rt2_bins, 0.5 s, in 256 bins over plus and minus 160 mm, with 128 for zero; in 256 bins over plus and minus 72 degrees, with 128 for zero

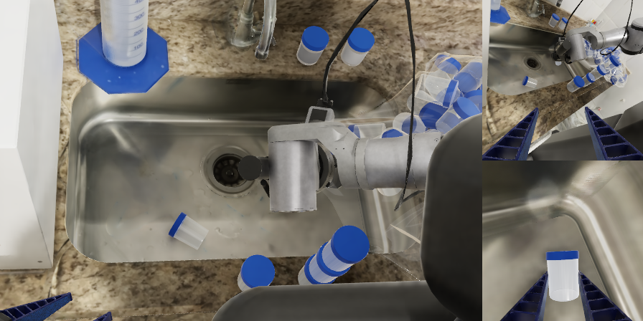R 432 -152 28, 42 -48 -77, -35 -87 35, 41. L 137 257 313, 57 -72 -39, -47 -68 57, 66. Camera 3 207 954, 43 -19 -88, -8 -98 17

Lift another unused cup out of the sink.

0 123 152 141 132 128 131 186 128 128 128 128 128 128 93
